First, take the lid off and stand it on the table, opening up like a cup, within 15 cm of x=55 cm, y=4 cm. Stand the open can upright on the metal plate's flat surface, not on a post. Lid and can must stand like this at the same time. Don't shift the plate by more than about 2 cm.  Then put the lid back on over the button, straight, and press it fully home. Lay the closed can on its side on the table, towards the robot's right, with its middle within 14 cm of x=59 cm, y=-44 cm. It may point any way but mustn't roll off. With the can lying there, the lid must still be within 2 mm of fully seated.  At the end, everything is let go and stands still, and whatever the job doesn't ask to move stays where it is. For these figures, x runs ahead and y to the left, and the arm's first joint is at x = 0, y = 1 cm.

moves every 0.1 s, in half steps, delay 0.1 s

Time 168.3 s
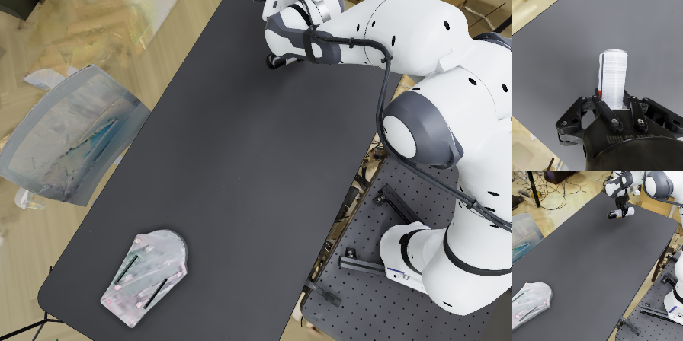C578 R532725393510599504549499413053e572604296

R518586540507500491490
R513584531505498492490
R510580525503498494490
R508576521503498494490
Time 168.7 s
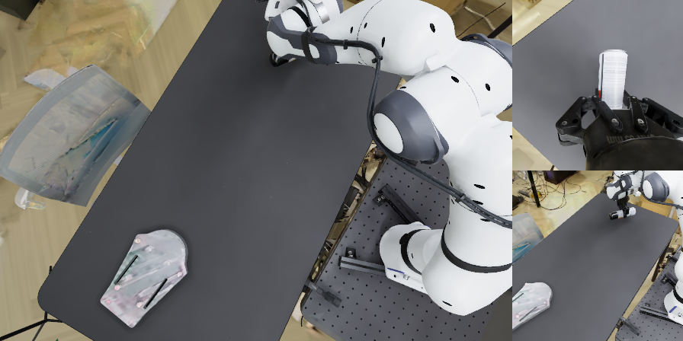C578 R535730398513599507548500412053e571609299

R506572519
R507572515
R507572513
R507570511
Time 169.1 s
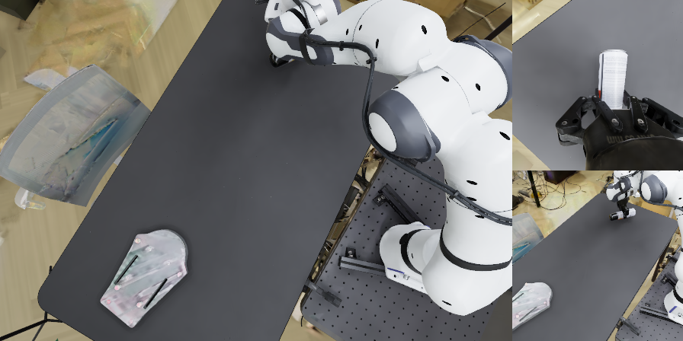C578 R536734400514599507548500412053e570612300

R507566509
R507564509
R505560507
R505556507
